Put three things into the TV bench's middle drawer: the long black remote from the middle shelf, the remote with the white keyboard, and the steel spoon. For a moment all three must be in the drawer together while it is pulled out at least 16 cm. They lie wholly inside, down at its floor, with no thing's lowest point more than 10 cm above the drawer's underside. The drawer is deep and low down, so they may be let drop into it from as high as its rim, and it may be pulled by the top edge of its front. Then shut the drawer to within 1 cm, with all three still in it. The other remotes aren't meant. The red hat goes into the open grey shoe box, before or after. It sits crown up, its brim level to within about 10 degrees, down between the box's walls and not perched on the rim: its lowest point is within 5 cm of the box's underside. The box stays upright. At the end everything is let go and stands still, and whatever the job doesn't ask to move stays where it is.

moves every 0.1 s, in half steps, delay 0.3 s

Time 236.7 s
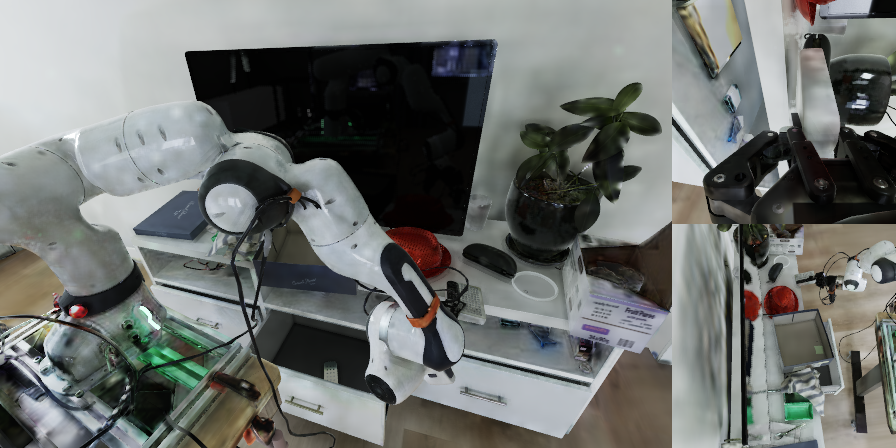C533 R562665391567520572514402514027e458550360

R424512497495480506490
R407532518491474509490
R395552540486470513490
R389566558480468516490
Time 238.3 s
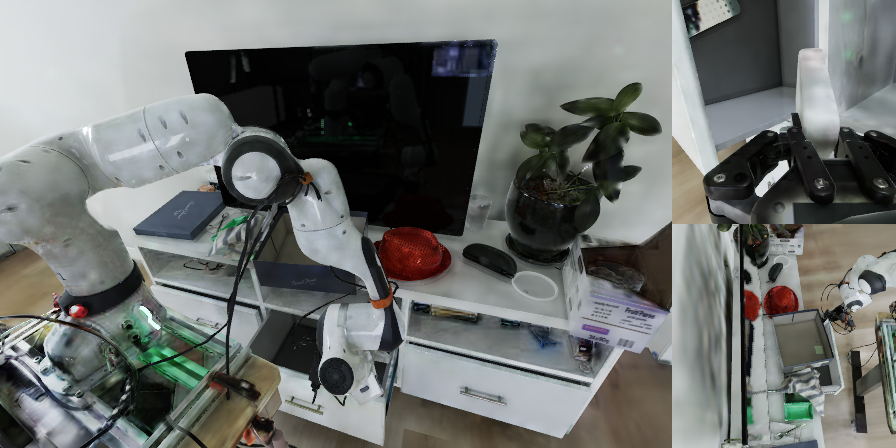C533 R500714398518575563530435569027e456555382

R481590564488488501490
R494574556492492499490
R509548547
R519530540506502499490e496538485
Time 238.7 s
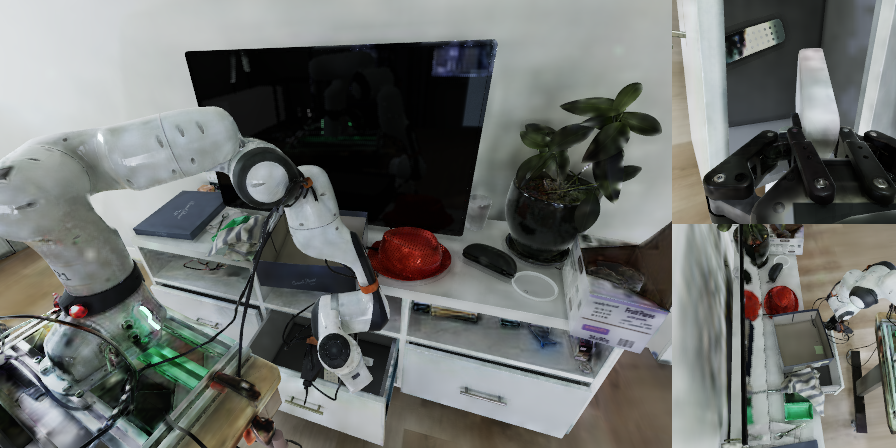C533 R489728404507586550523449583027e452563393

R526516537510504497490e503526478
R526510537512506497490
R524508537514504500490
R520508539514504500490
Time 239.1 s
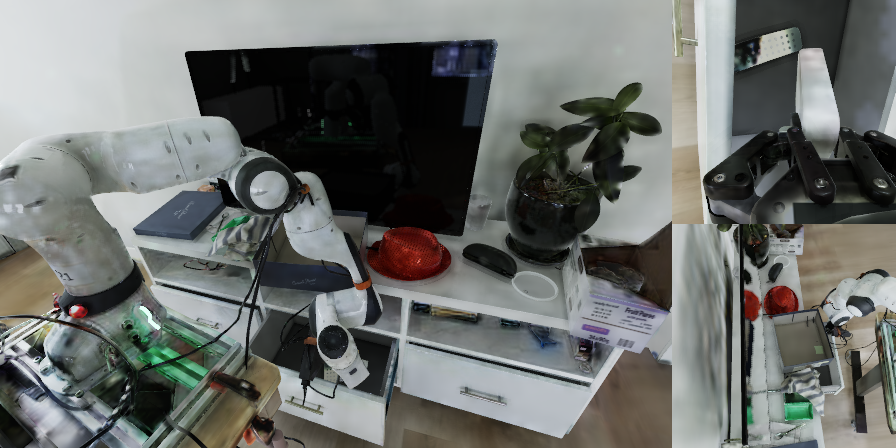C533 R487733405505589546520454587027e450568396

R518508532512504499490
R513506524510502499490
R508504515506500499490
R503500508
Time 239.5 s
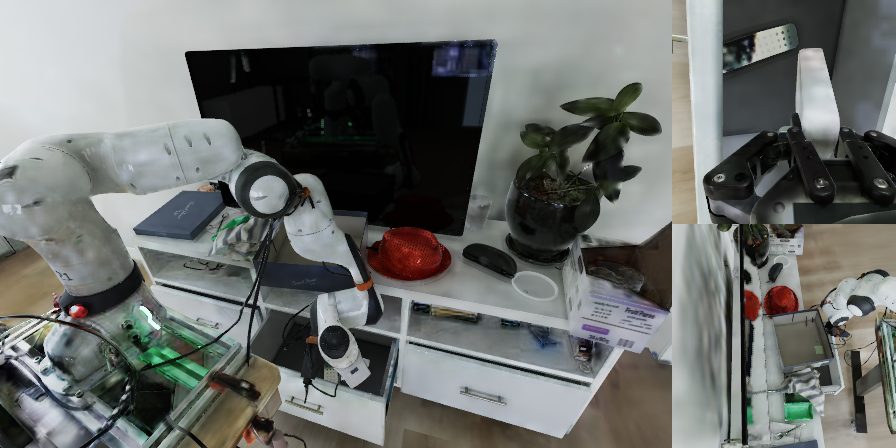C533 R489734408507587548522451585027e450569395

R499498506
R498496504
R496496502
R496498500
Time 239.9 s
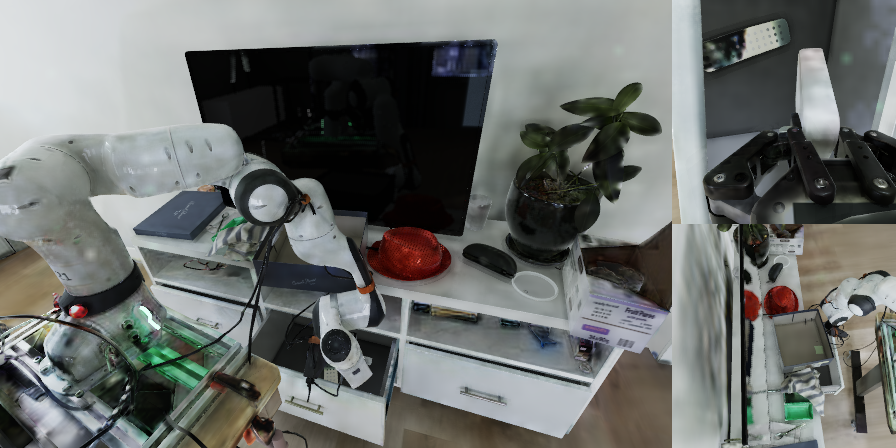C533 R491735409508586551522449583027e450571393

R496498500
R496498500
R498496500500500502520
R498496498500500502520
R498494498500500502520
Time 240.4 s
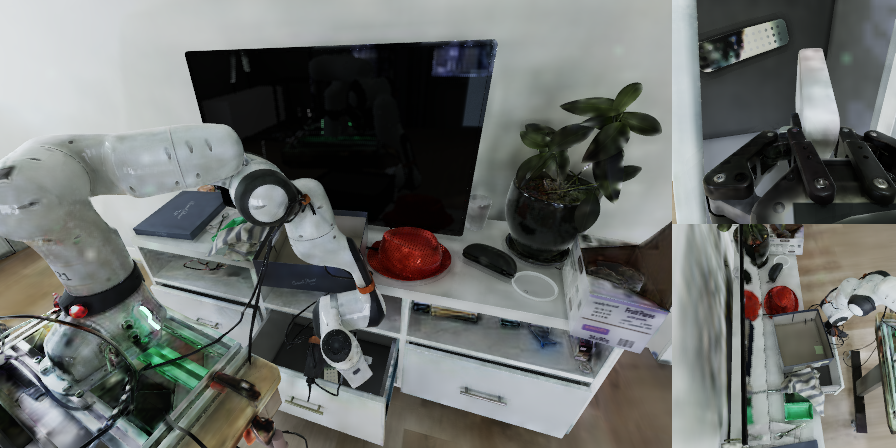C533 R491735410508586551522449583027e450571393

R500494496498500500512
R500492496
R502492496
R502490496
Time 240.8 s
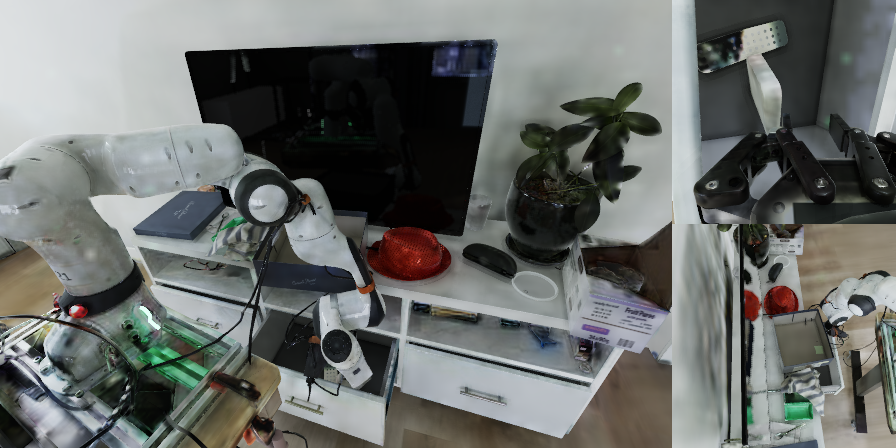C533 R490734410507585552521448583047e450571393

R503490494
R515470494502498502500
R527448491504496502500
R552410486510492503500
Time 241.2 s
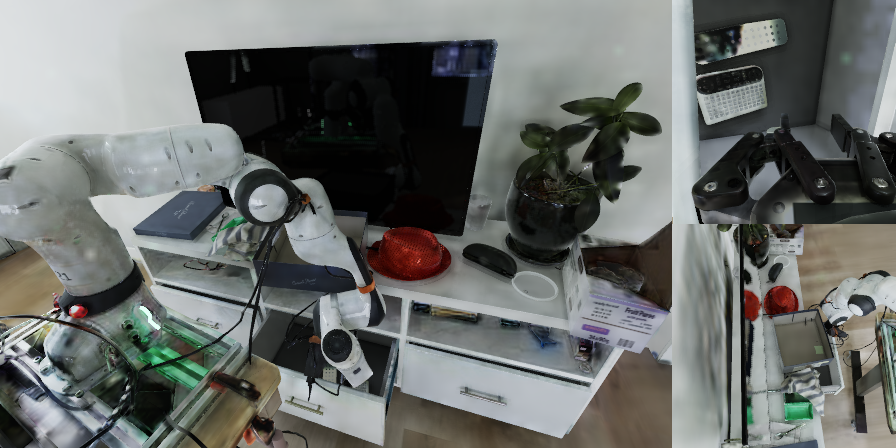C533 R491734410507585552521448583047e450570393

R571380482512490503500e529408471
R589354478516488502500
R599340477518486498500
R601336475519486496500
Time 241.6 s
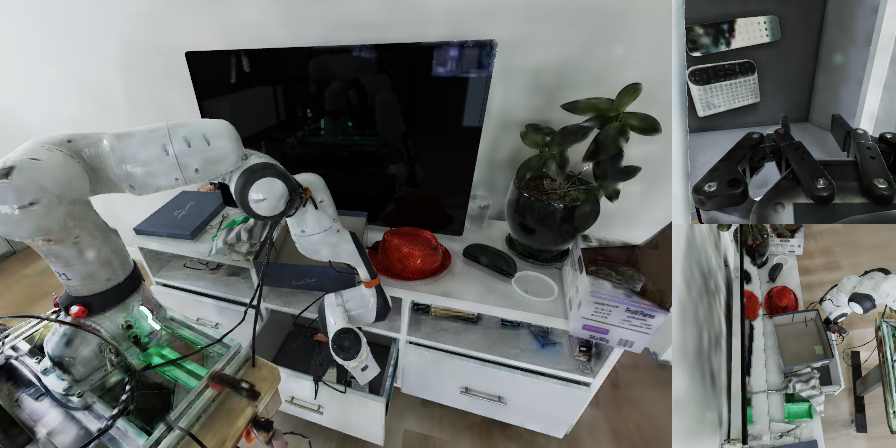C533 R497727410504584555518445582047e452565391

R599340477517486494500
R599346481517486492500
R598350487515484492500
R605356496515484490500
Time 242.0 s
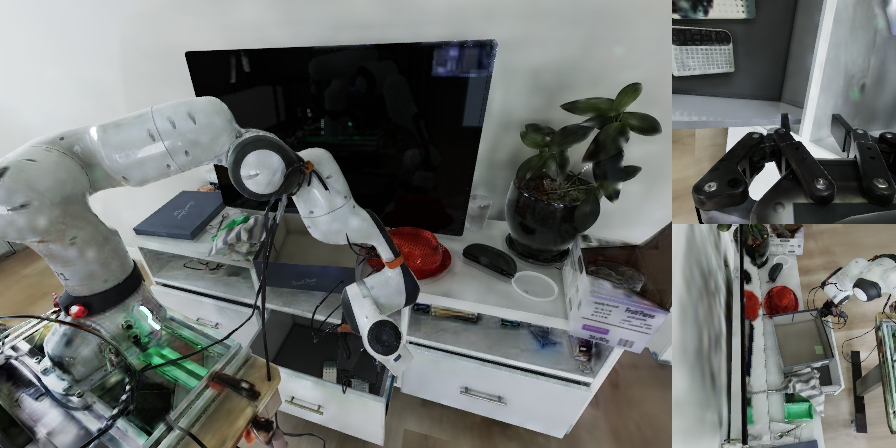C533 R515704407501578563509437577047e455552386

R614360505516484488500
R624368524514486487500
R628376539514486487500
R618400558512490487500
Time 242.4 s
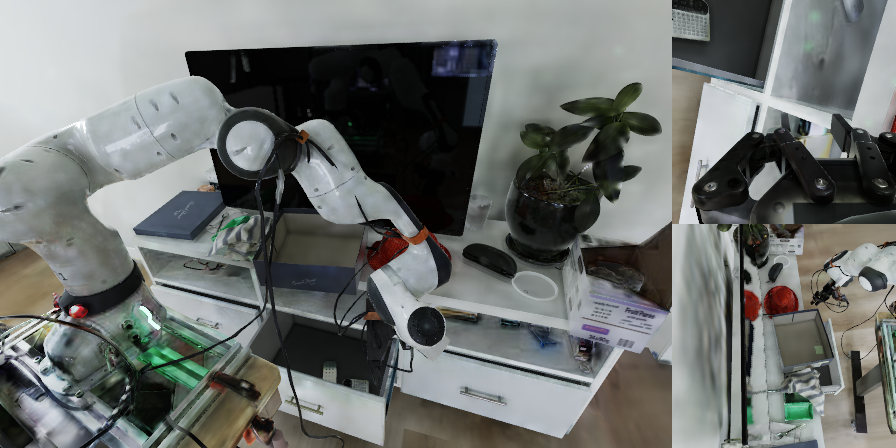C533 R531681405500572569499431572047e457544381

R607424569509492489500
R581456566505494491500
R560482557503494494500
R536502540
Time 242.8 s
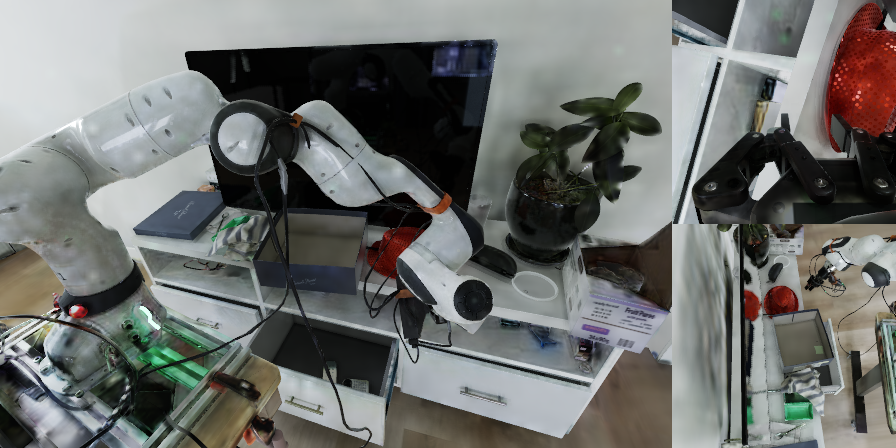C533 R549662412500567574491427567047e457542379

R521512527
R512514516
R509512511
R507508509
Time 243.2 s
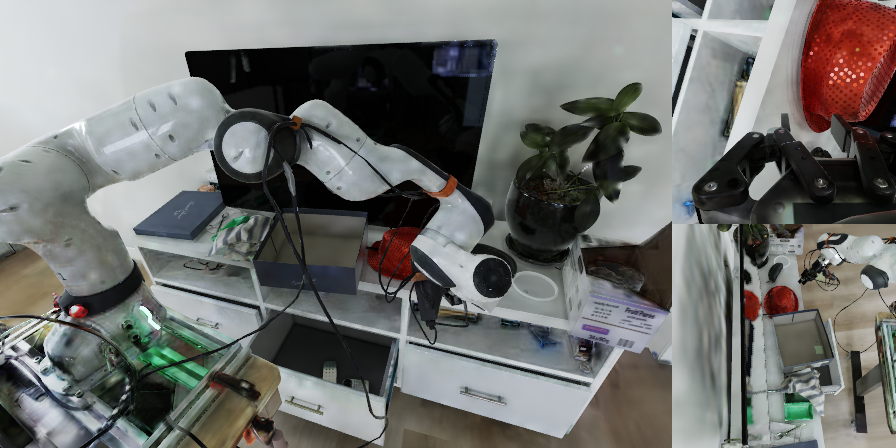C533 R555659417501567575488426566047e457545379

R507504509
R507504507
R504504504
hold
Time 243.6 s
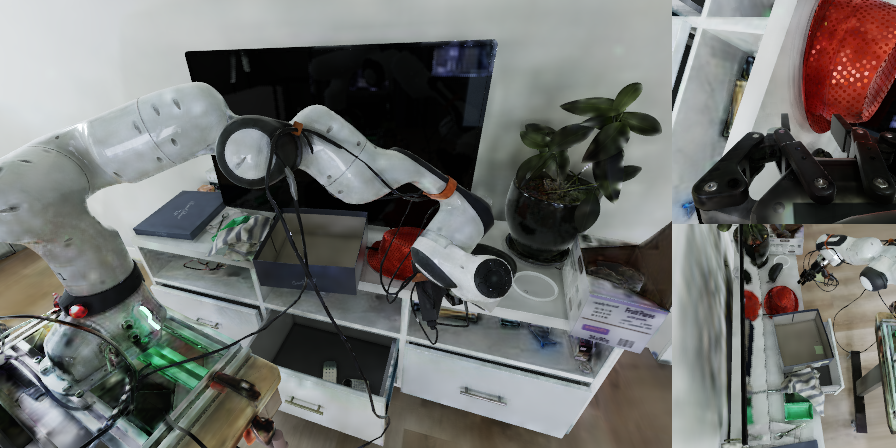C533 R556660418500567575487426566047e457547379

hold
hold
hold
hold
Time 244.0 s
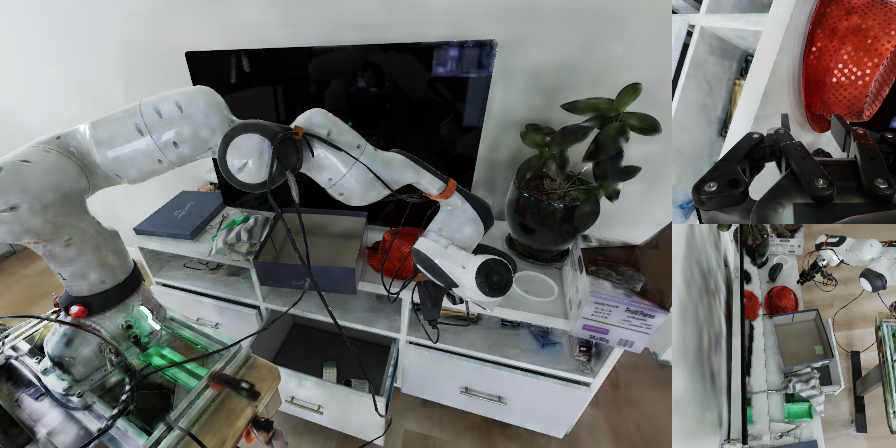C533 R556660419500567575487426566047e457548379

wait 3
R498514516504500500472
R494530534508498501472
R494546552508498501476
R496558566508500501486
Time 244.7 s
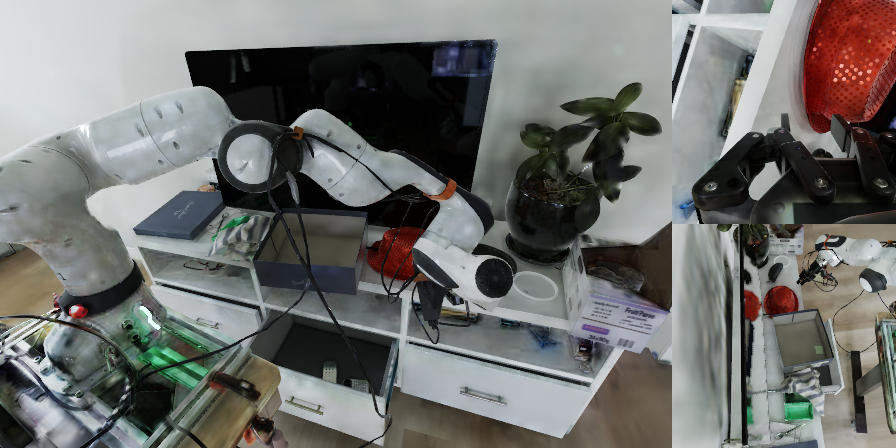C533 R556661419500566575487426566038e457550379

R500556570506502499500
R504550571
R507532563
R510518555502504496500
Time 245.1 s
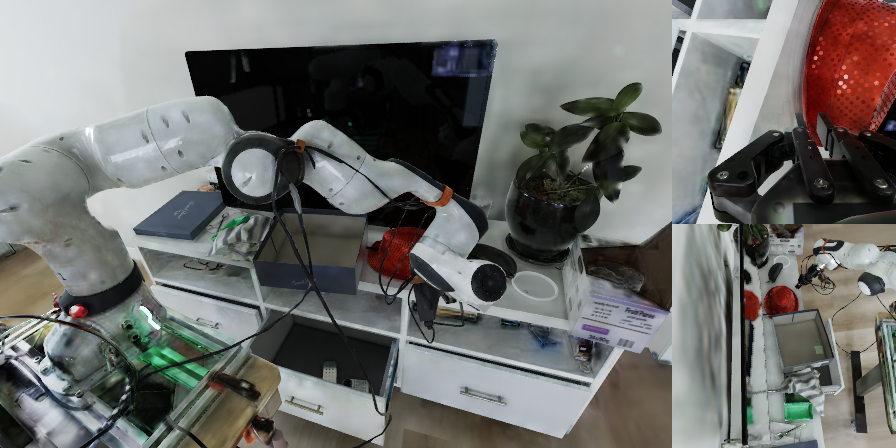C533 R553667426497564577487424563019e457555379

R514508538500506496500
R518504522500506496500
R517504512500506496500
R515504510500506496500
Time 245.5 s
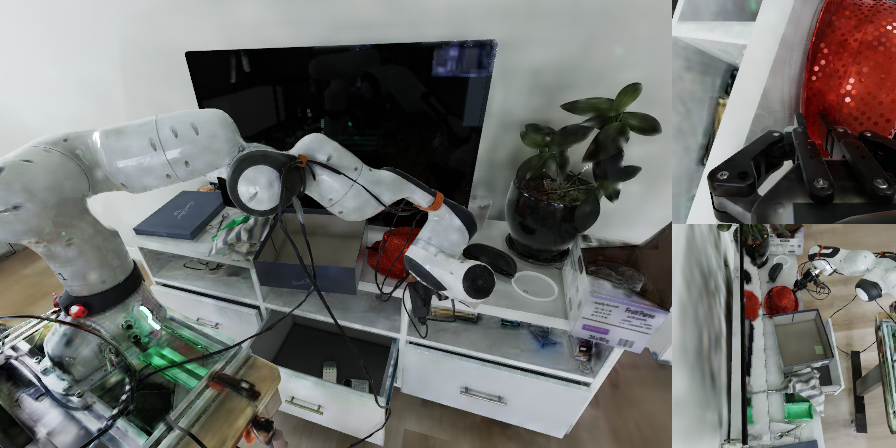C533 R552671434495564577487423563019e456560381

R513504508500506496500
R513504508500506496500
R511504507500506496500
R505504507
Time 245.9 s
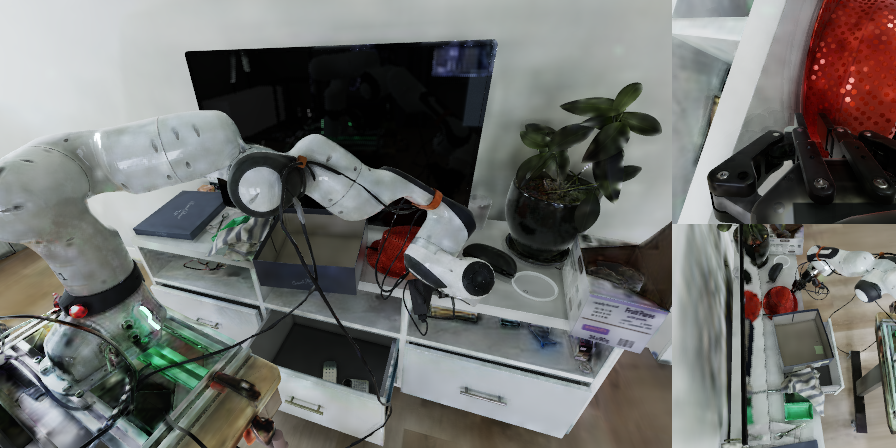C533 R553671434496564577487423563019e456561382

R501504506
hold
hold
hold
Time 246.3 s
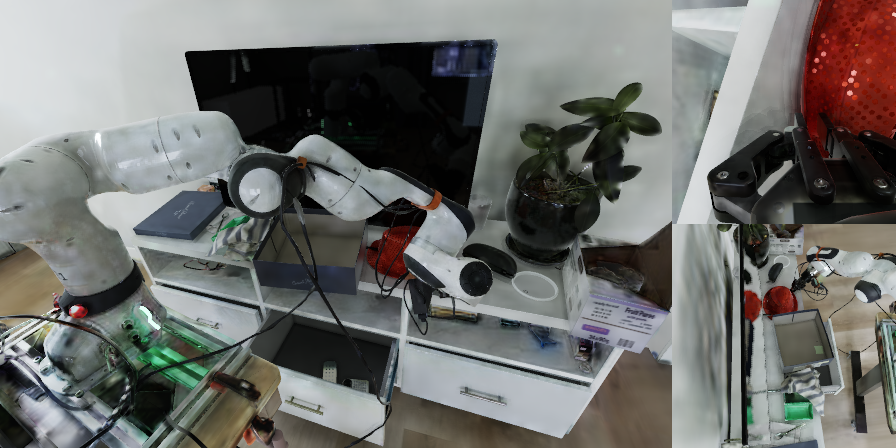C533 R554671435499564577488423563019e456561382

hold
hold
R498498498502498500481
R498498498502498500481
R498498498502498500484
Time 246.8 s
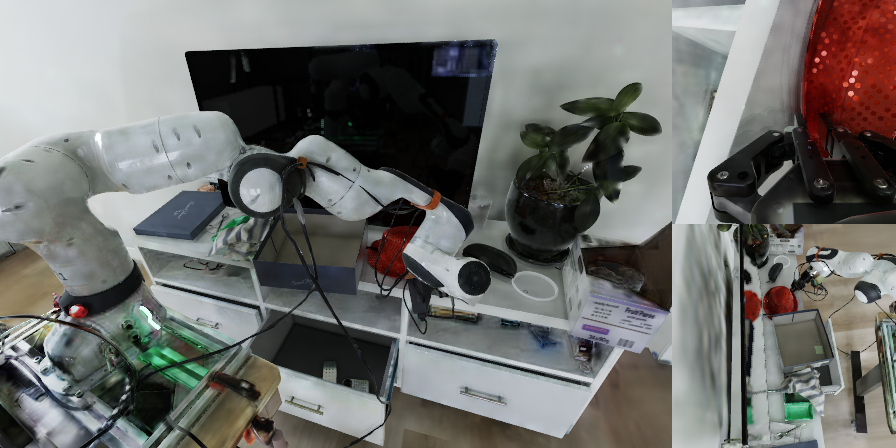C533 R554671435499564577488423563019e455562382

R498498498500498500493
R498500496500498500494
R498500496500500500494
R498500496
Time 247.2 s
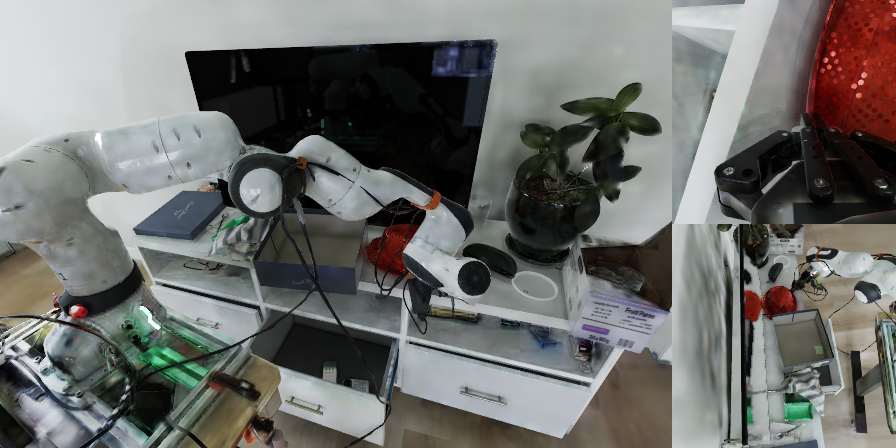C533 R554671436499564577487423563006e456562382

R498500496
R498500496
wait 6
R500480486
R503462472
R505430458500504502494
R506402450
R502370452502506502500
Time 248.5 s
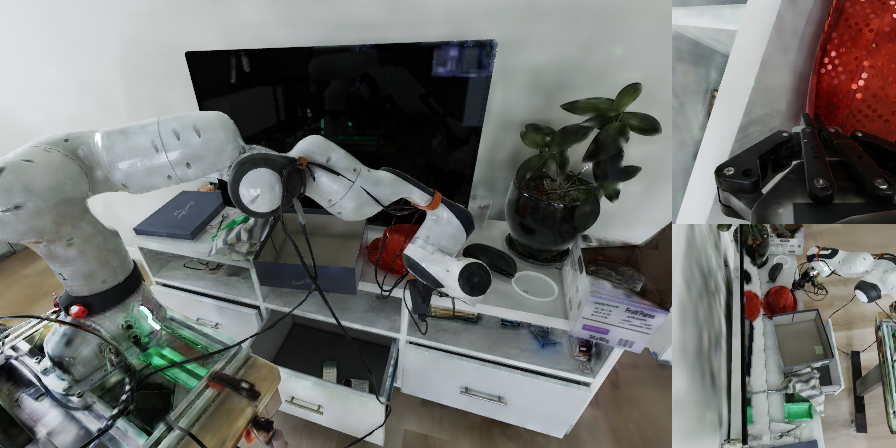C533 R555669433500563577487423563005e456558382

R496344461504506502500
R487340476504506502500
R480346486504506502496
R454364497502502502496
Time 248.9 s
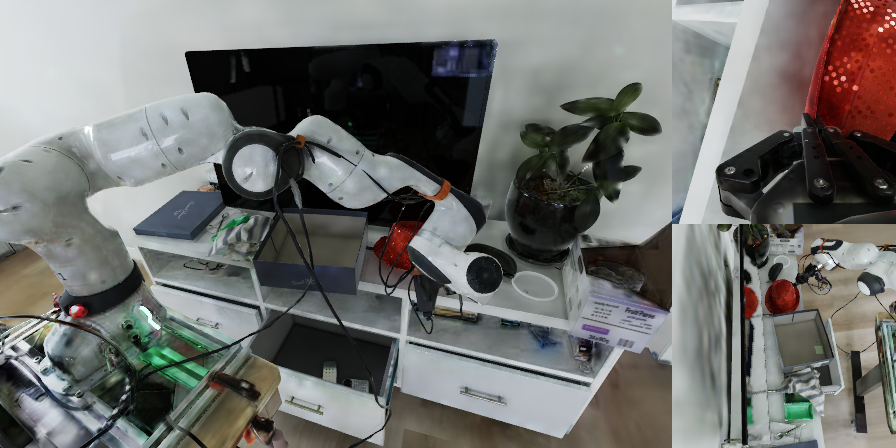C533 R558657426503563577490423563004e457547381

R431380506498496500496
R395394520492488497496
R368400531487482494496
R347410539481476492496
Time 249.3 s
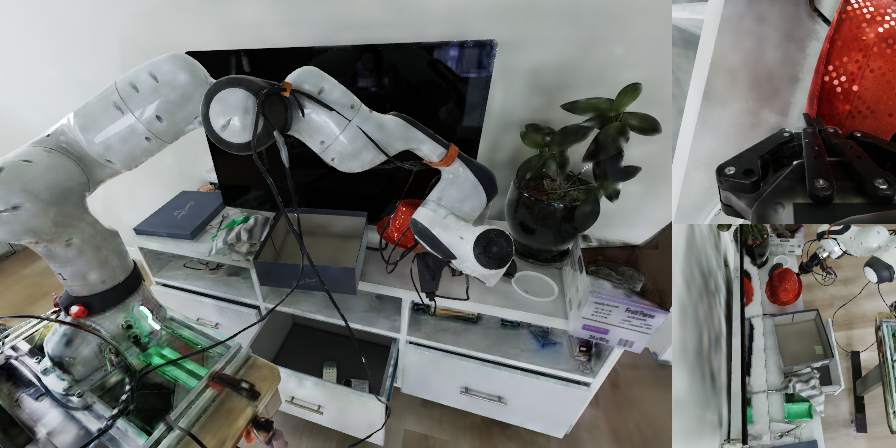C533 R556638424505561579491422562004e454528381

R336416540479476488496
R332426539478474485496e389348523
R331434537478474483496e386360513
R333440535478472483496
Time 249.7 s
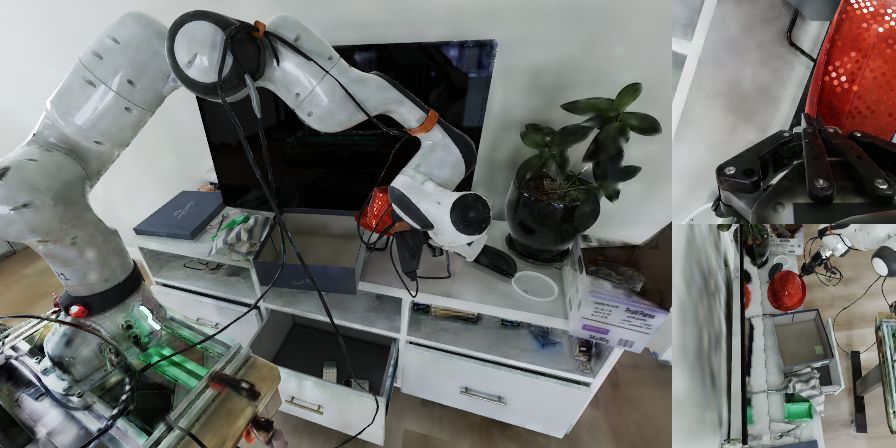C533 R538627429498566575482426565004e445510386

R337442538480472484496
R341446538480472484496
R346448541480472482496
R365452535482474482496
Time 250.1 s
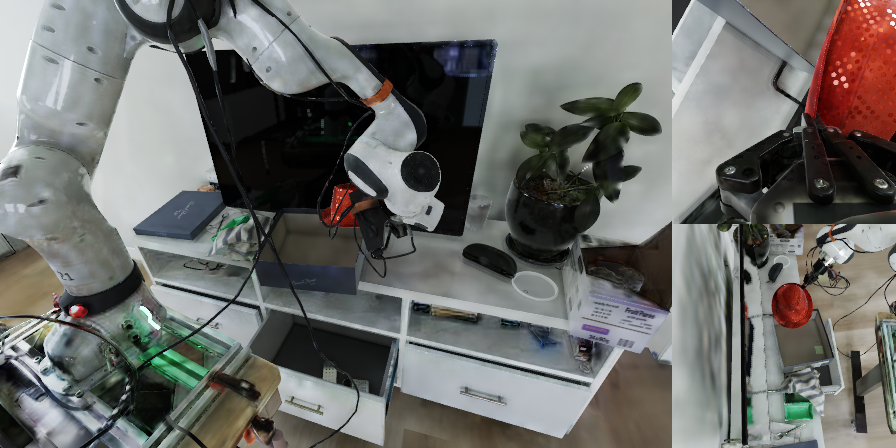C533 R514621436492573567468434568004e431493389

R384454531484478482496
R419460521487484486496
R448466512491488489496
R481472504495494491496
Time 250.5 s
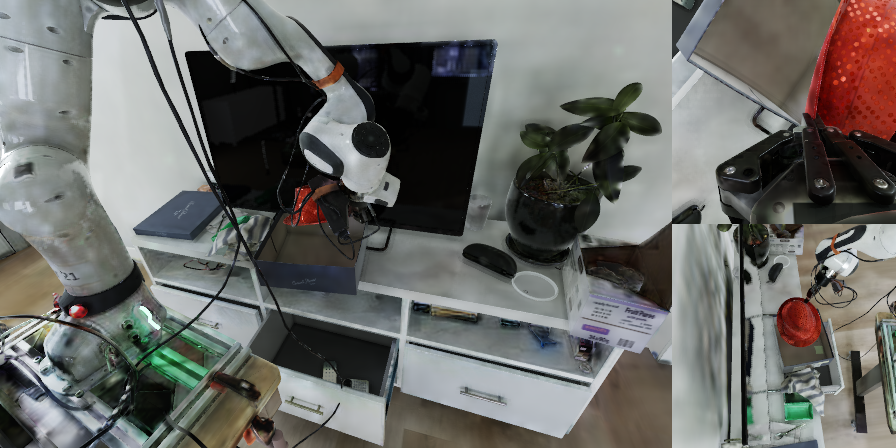C533 R491617443487580559455443568004e417482389

R504476500497500492496
R518478502499502494496
R522480505499502494496
R523480507499502494496
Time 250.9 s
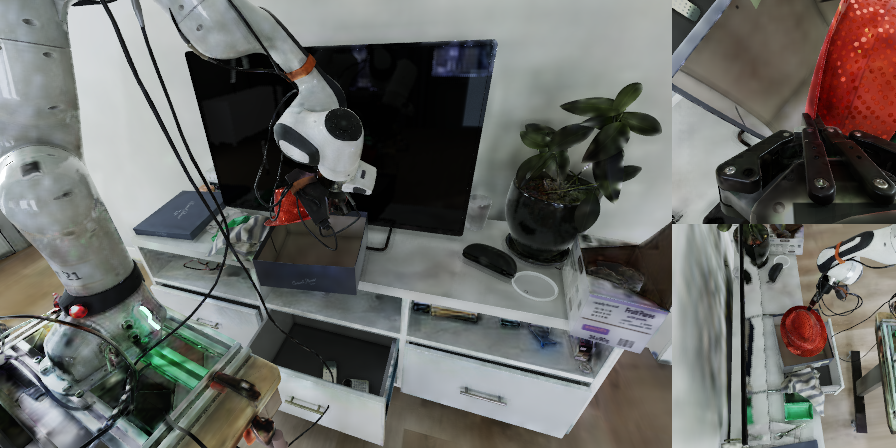C533 R482615444486582555450446567004e411478387

R523480507499502494496
R521482508
R515486508
R511492507
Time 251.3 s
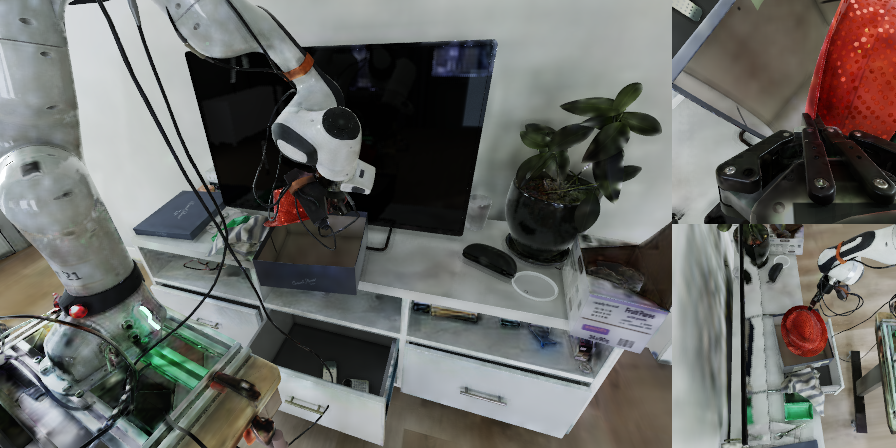C533 R482615443487582555449447568004e410477387

R506500503
R504504500
R502504498
R502504498
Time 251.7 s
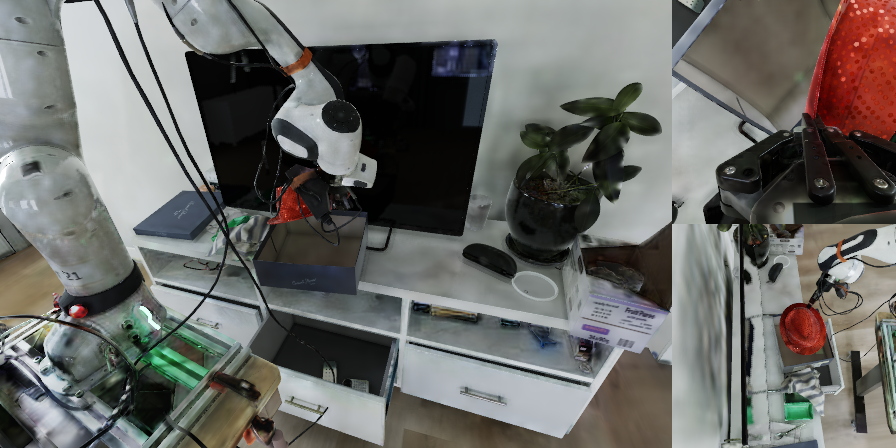C533 R484612444489583555448448567004e409477386

R502504498
R502504500
R502504500
R502504500
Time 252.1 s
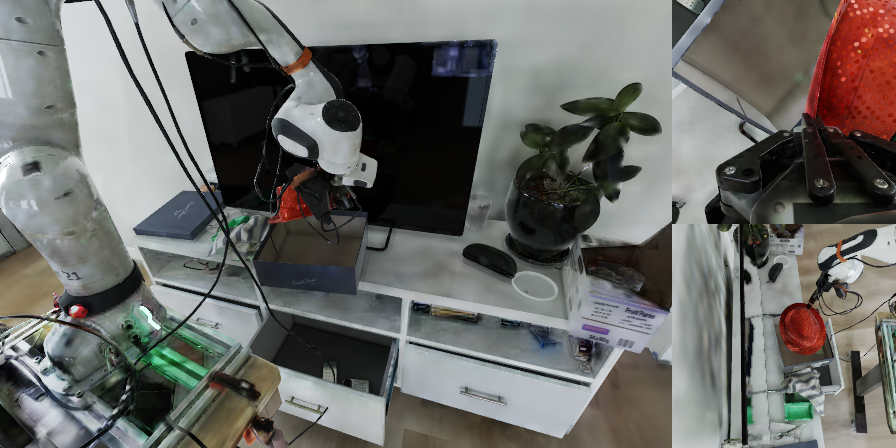C533 R484612444489583555449448568004e409477387

R502504500
R498526504506498497496
R493546505511496495496
R493572507513496493496
R493592507511496493496
R497604506509496493496
R503608506507496495496
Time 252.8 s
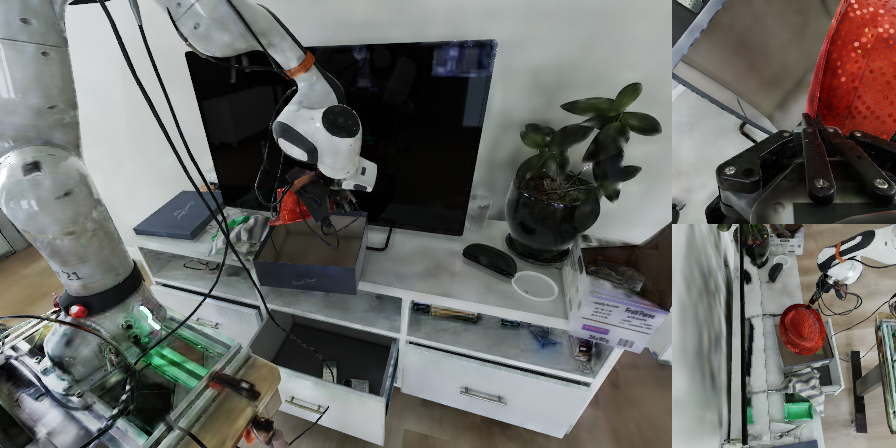C533 R483618444489581557448446566004e413480389

R509606505507498495496
R513602506505498494496
R515594506505500494496
R513586506505500494496
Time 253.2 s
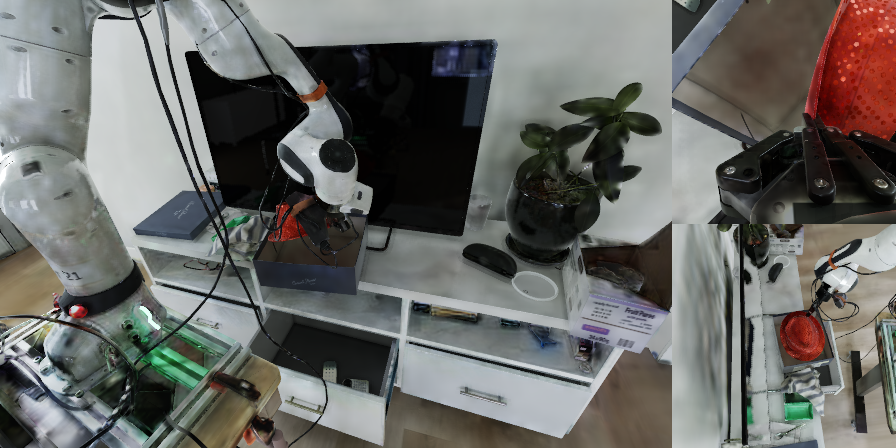C533 R481634444489581558447445565004e420487395

R513576506503500492496
R514570504499500490496
R516560500484500480496
R517552496471500472496
